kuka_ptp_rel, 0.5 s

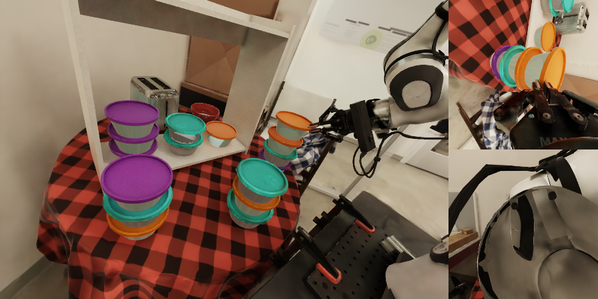R joints -5 11 -37 -149 110 136 -60, 417 -252 252, 74 12 -66, 65 12 75, 11. Camera 178 415 494, 57 -61 -56, -59 -77 24

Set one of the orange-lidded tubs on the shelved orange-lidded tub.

PTP_REL {A1 0.47, A2 0.09, A3 -0.41, A4 0.10, A5 -0.04, A6 0.01, A7 0.24}
GRIP(0.1)
